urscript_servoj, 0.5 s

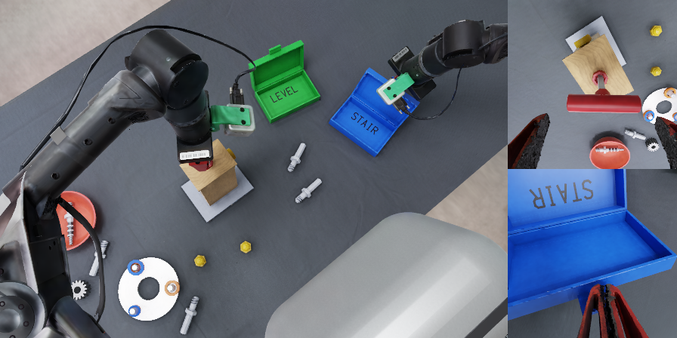R joints 24 96 -54 -24 -66 -43, 352 -467 129, 27 0 -96, 96 3 27, 0. L joints -56 177 -97 -14 92 42, 447 -5 318, -2 -1 -100, -84 55 1, 80. Camera 222 61 919, 21 -17 -96, -63 -77 0
servoj([0.4253, 1.6805, -0.9358, -0.4221, -1.1476, -0.7490]) # right
rq_move(255) # right
servoj([-0.9773, 3.0970, -1.6925, -0.2465, 1.6009, 0.7369]) # left
rq_move(51) # left

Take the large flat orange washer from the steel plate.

servoj([0.3971, 1.6096, -0.7604, -0.5804, -0.8407, -0.4296]) # right
rq_move(153) # right
servoj([-1.0978, 2.8549, -1.3802, -0.3624, 1.5957, 0.6902]) # left
rq_move(136) # left
